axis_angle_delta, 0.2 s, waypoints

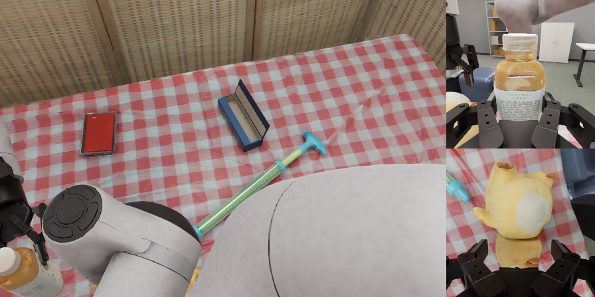R 304 150 132, -2 -2 -100, -95 31 1, 85. L 360 327 181, -96 -25 -14, -26 97 1, 52. Camera 117 31 867, 50 -11 -86, -22 -98 0

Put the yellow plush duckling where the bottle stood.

right position: 0.6 1.3 -0.2; rotation: 0.78 -0.53 -0.35 1.8; gripper: 8.5
left position: 0.0 -0.2 -0.2; rotation: -0.87 0.02 0.50 0.6; gripper: 1.3
